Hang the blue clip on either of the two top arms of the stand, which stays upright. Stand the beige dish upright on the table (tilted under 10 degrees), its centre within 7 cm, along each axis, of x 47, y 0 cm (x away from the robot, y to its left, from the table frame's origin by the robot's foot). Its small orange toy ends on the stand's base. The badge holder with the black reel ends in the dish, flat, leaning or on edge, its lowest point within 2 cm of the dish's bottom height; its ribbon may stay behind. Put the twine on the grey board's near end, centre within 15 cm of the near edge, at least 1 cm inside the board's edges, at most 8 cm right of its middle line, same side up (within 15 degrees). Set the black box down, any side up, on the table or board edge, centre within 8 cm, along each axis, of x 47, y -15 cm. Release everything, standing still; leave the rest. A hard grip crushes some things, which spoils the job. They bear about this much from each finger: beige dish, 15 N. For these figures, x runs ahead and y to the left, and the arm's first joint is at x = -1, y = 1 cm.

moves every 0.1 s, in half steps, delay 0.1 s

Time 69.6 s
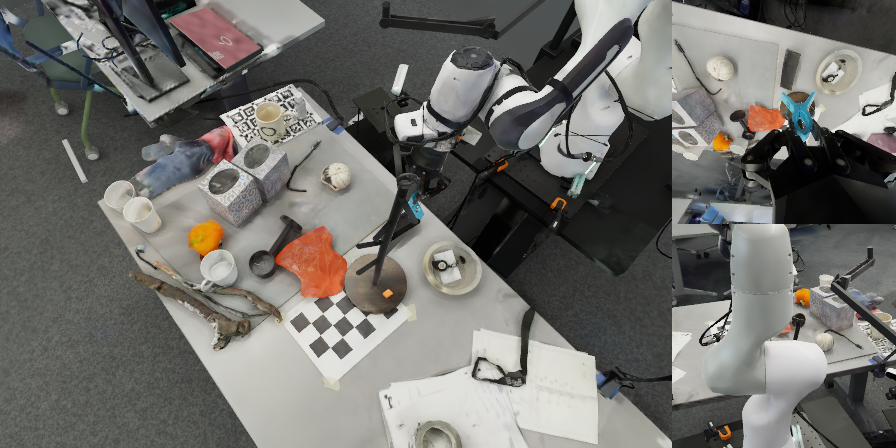C562 R544706387483597481577501436033e655596440

R468436518510464491490
R465422508504456495490
R462406505501450496490
R454376502497444497490
R452354497494440498490
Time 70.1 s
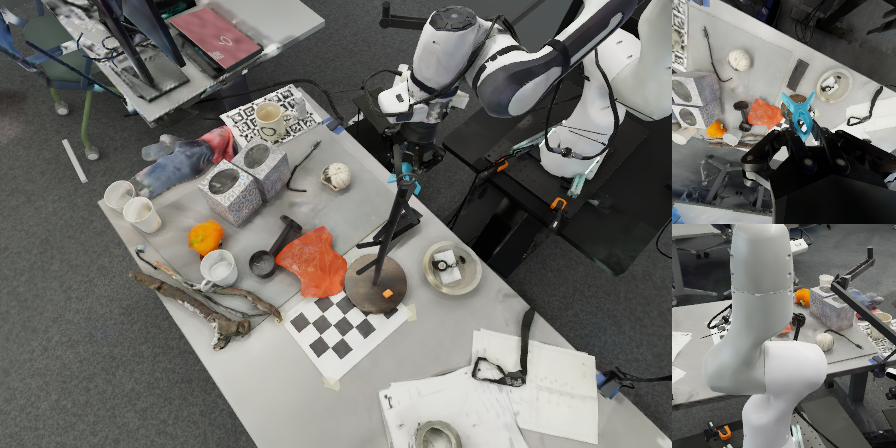C562 R538687391491598484590501457033e655596441

R450342492493438497490
R447342486491436496490
R448360480491440496490
R447382477491444496490
R451416473491448495490
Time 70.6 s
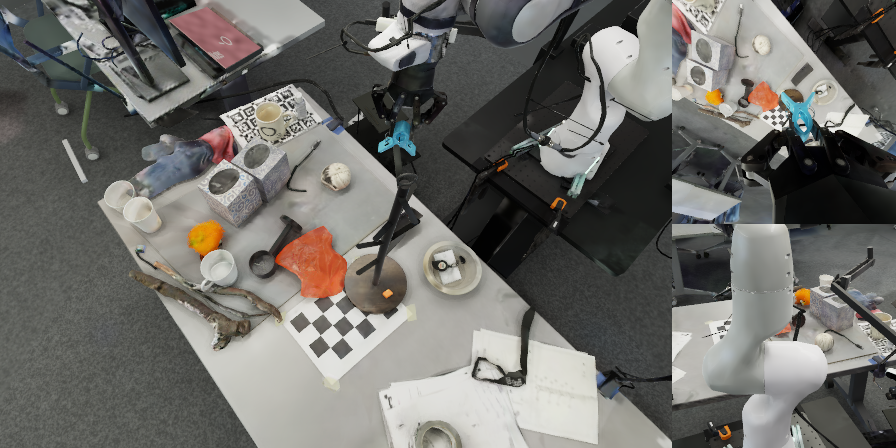C562 R534659393495598481599502487033e652596442

R455440468491452495490
R459452456491464495490
R463454445491476495490
R472458427493484495490
R479462410493486495490
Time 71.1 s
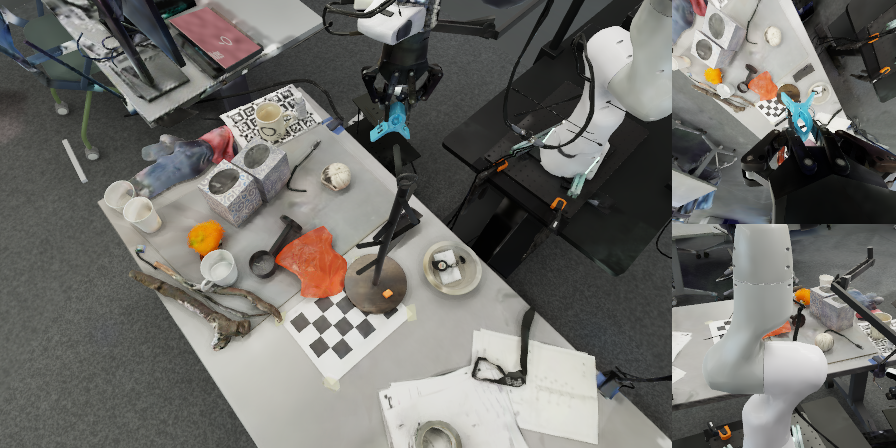C562 R530645390500598479600501506033e643600438

R485474411493490495490
R486484420493492495490
R485496443493494495490
R487502461493494495490
R487504472493496495490
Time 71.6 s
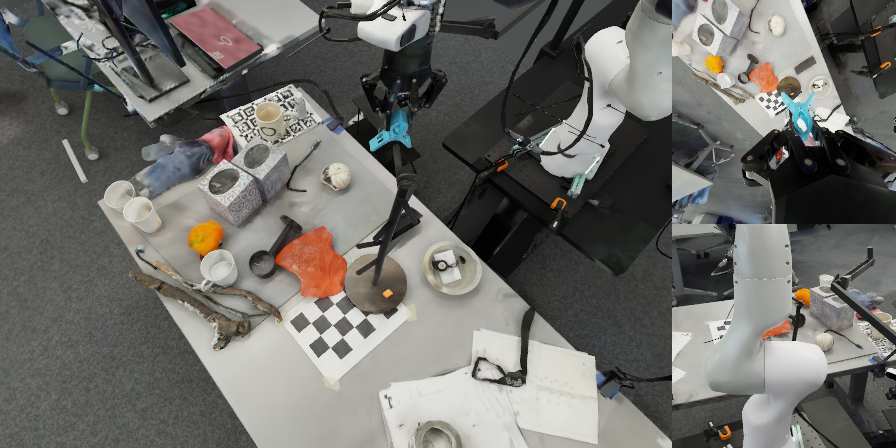C562 R529641381500598479600502509033e639602435

R490506475493496495490
R492506476494496493490
R491506477494496493490
R491506479495496496490
R490504486
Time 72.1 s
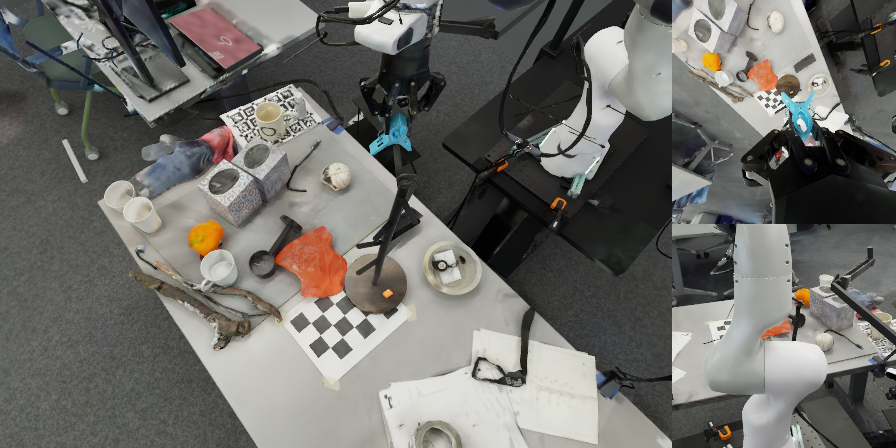C562 R529642378502597477600500509033e636603434

R494500493
R498496499
R501494503
R503496503
R503498503
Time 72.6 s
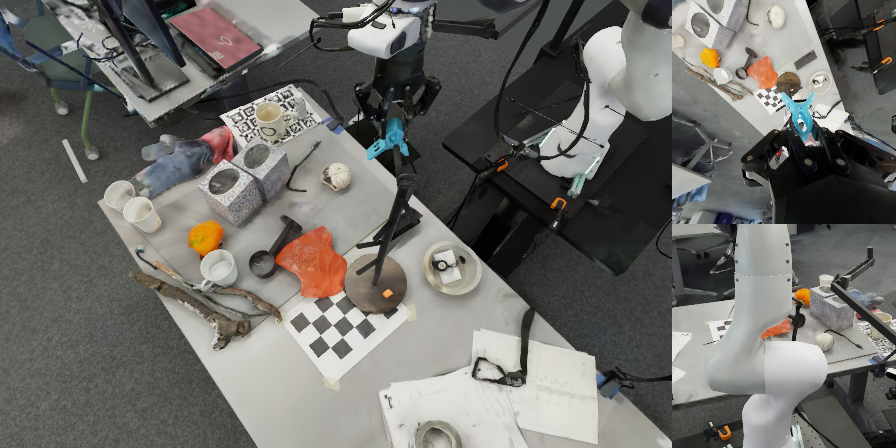C562 R527641377503597476600500510033e634605433

R504502501
R504502501
R504502501
R504502501
R504502501
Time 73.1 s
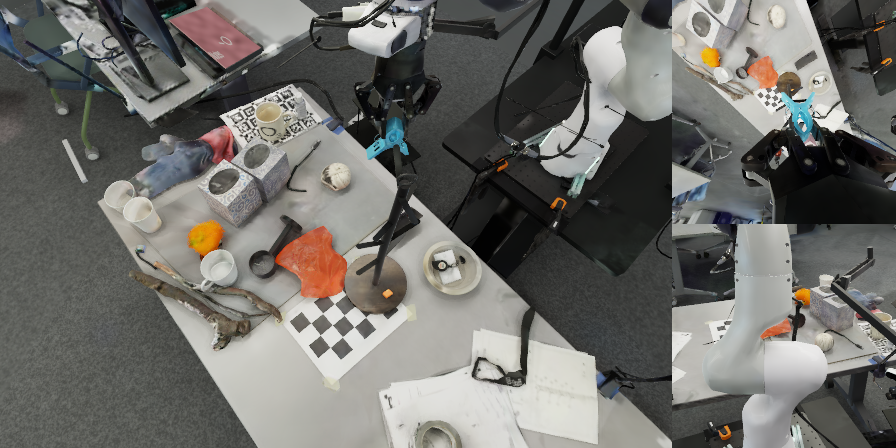C562 R527641377503597476599500510033e634605433

R504502501
R504502501
R504502501
R504502501
R504500501
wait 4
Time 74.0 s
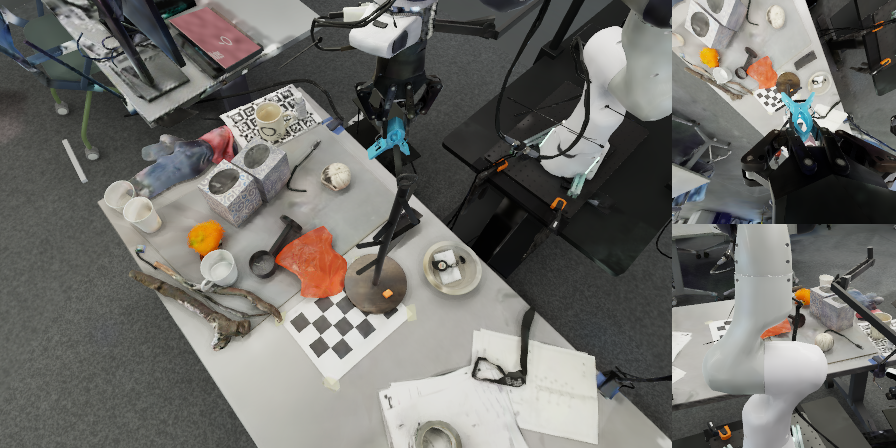C562 R528642378503597476599499510033e635605434

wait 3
R497508501
R497514501
R498520495
R498524489
R500524478
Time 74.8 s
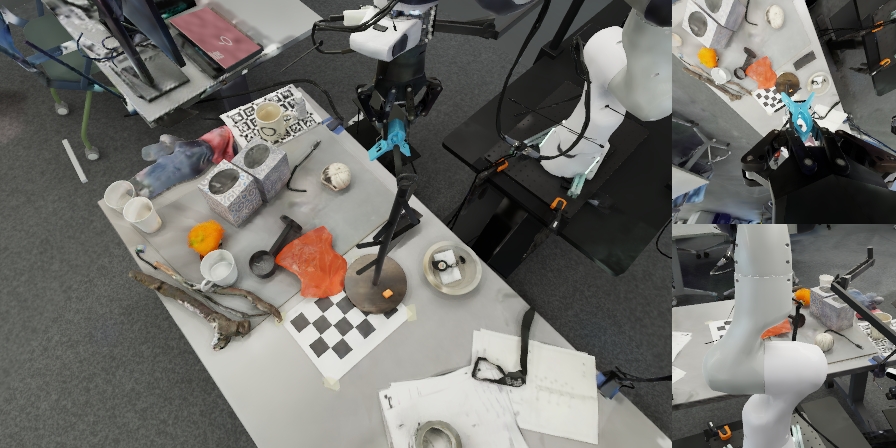C562 R528643378504597476599499511033e635604434

R501522470
R502520467
R501518464
R500520466
R498520465
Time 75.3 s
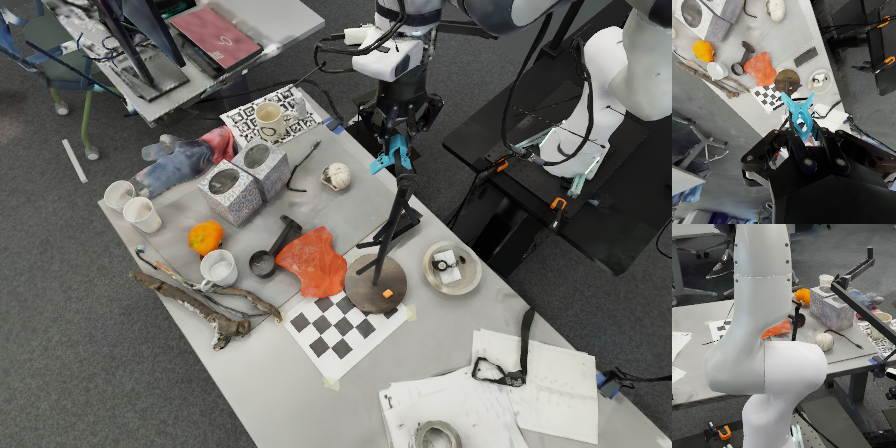C562 R529648372504597476599499513033e636604433

R495522474
R494524483
R491518490502506501490
R491510496502506501490
R491504496501506503490
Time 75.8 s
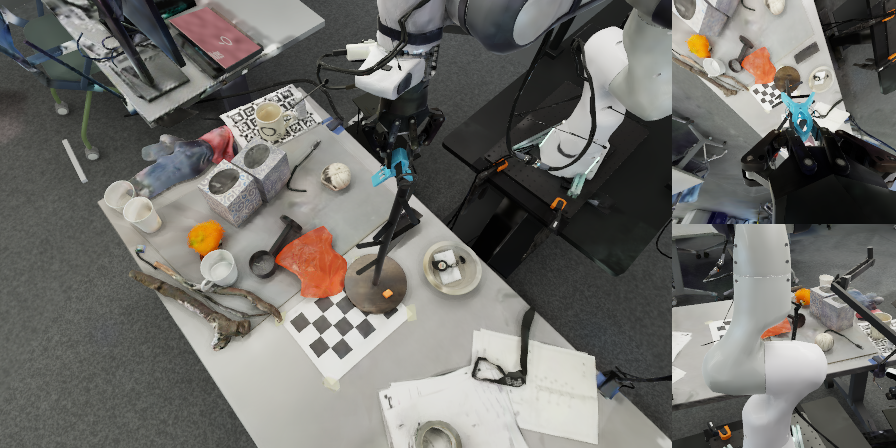C562 R530651369504597476599499513033e636604432

R491502496501506503490
R491502496501506503490
R493500497
R494500498
R496500500
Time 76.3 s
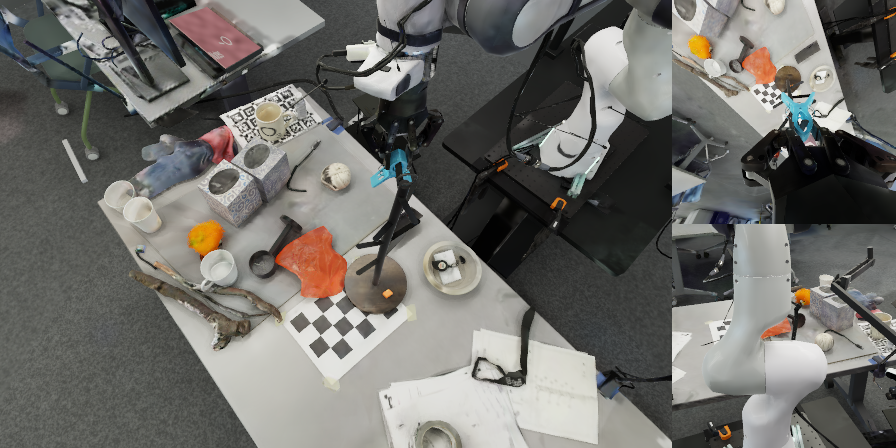C562 R529651368503597475599499511033e636604432

R497502501
R497502503
R497502503
R497502503
hold
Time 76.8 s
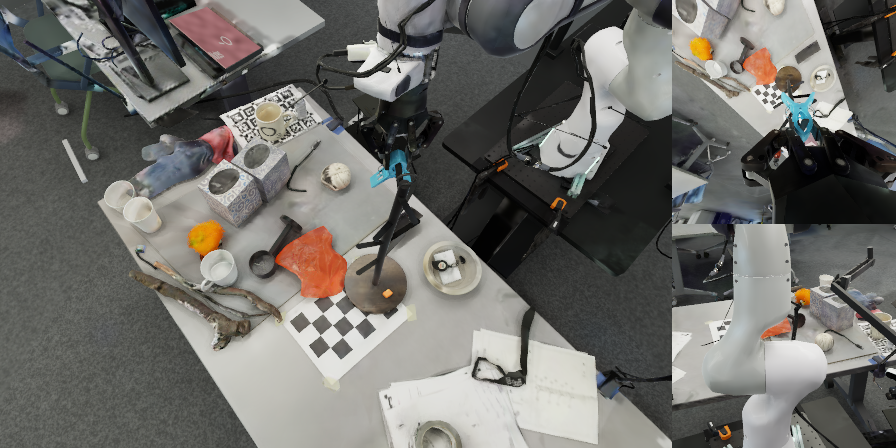C562 R529651368503597476599500510033e636604432

hold
hold
hold
R500500500500500500526
R500500500500500500526
R500500500500500500526
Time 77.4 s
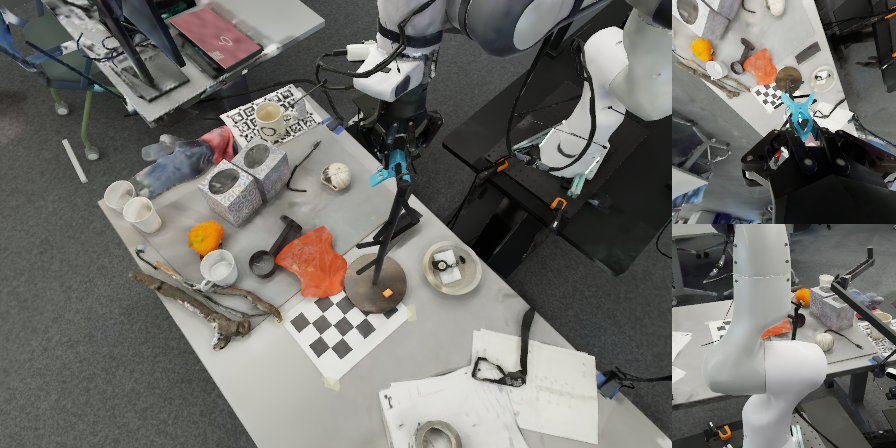C562 R529652368502597476599500510037e636604432

R500500500500500500518
R500500500501500498509
hold
hold
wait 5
R502480507
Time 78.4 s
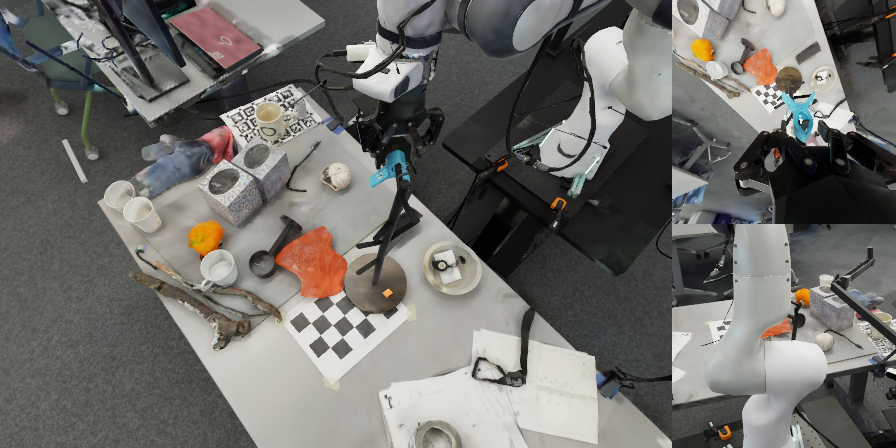C562 R529652368502597476600500510059e636604432

R499462513
R499434525500498500529
R499418536499500502529
R515426551499500502526
R531442559499500502517
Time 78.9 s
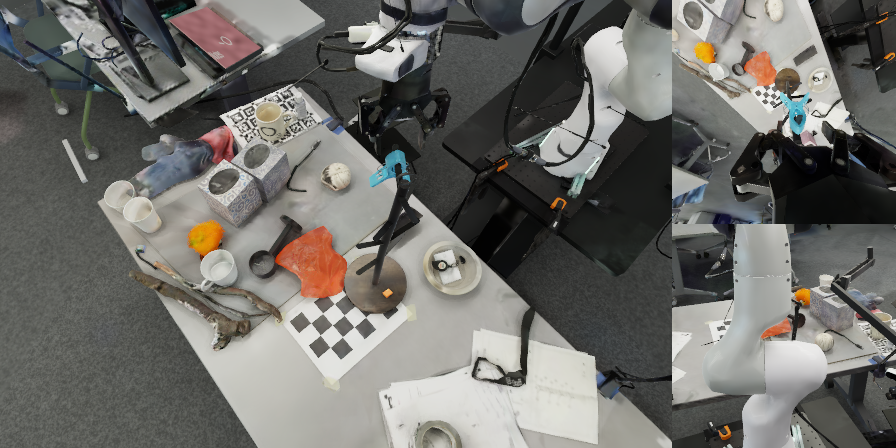C562 R530642373503597477600500510080e636604433

R541462556500498500507
R543476549
R537490533
R528500521
R520504514
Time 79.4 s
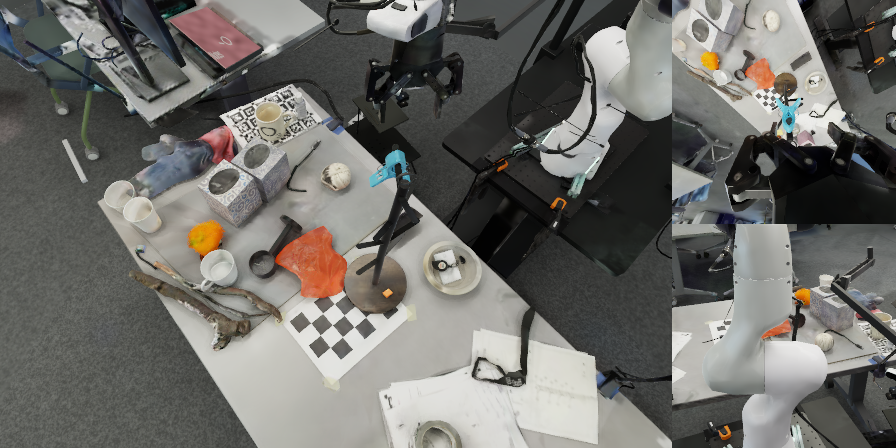C562 R533636379502597477600500508087e640602435

R517506513
R512504509
R506502507
hold
hold
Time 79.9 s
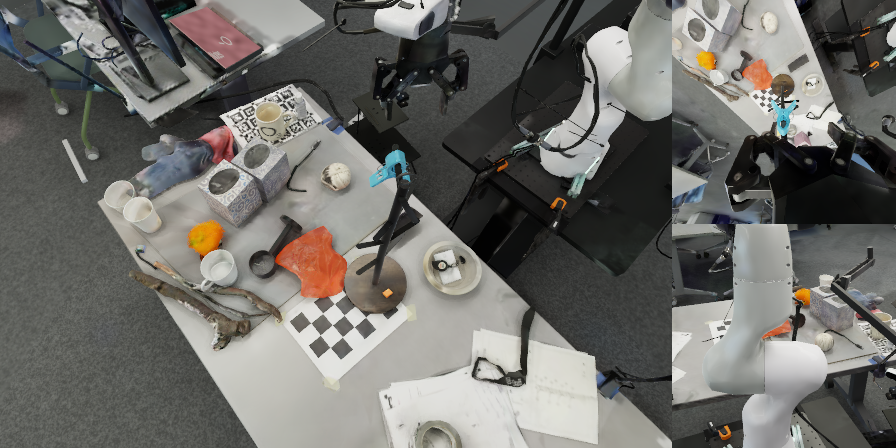C562 R536637381504597477599499511087e642600436

R493500495
R494500493
R496500494
R498500495
R498500495
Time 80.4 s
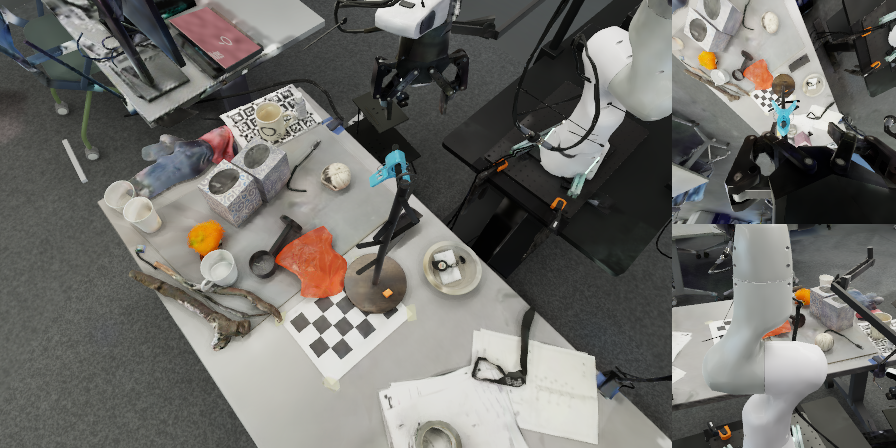C562 R536637381503597477599500511087e643600437

R500500496
R500500496
hold
hold
hold
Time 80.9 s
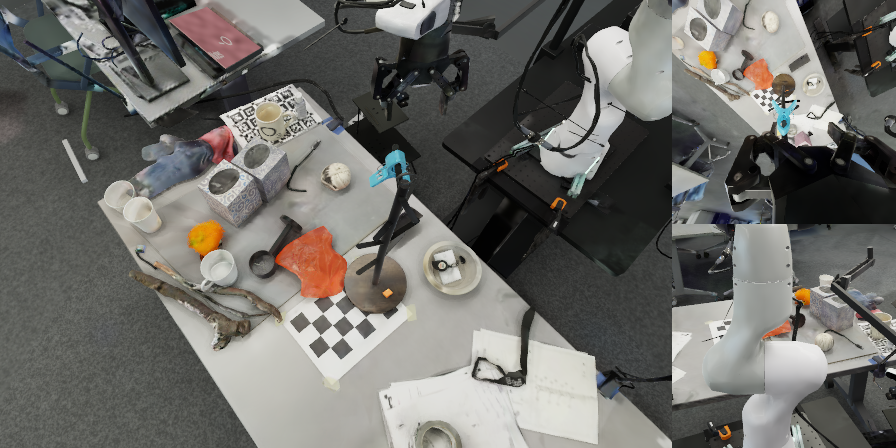C562 R536637381503597477599500511087e643600437

hold
hold
hold
hold
hold
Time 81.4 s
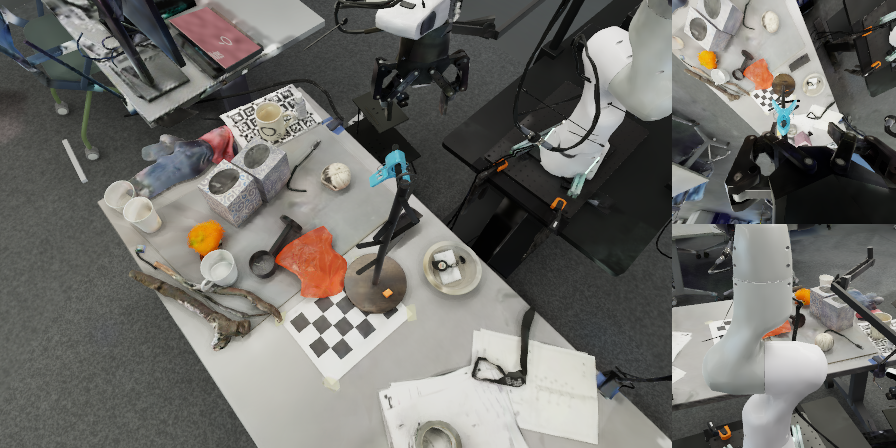C562 R536637381503597477599500511087e643600437

hold
hold
hold
hold
hold
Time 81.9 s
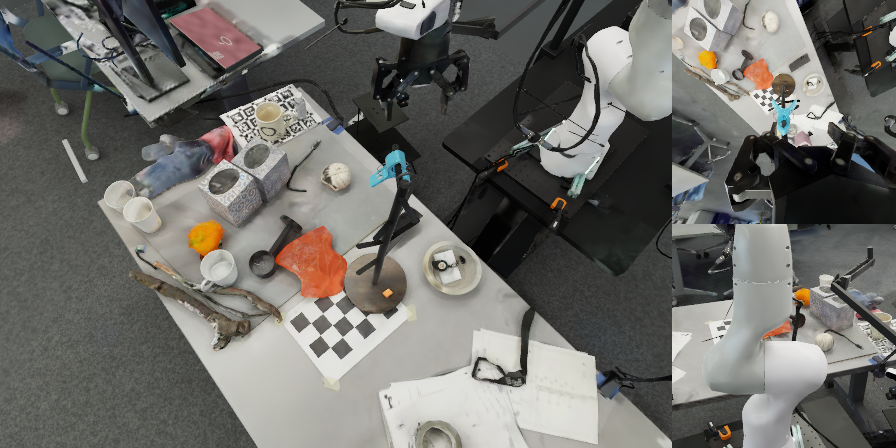C562 R536637381503597477599500511087e643600437

done
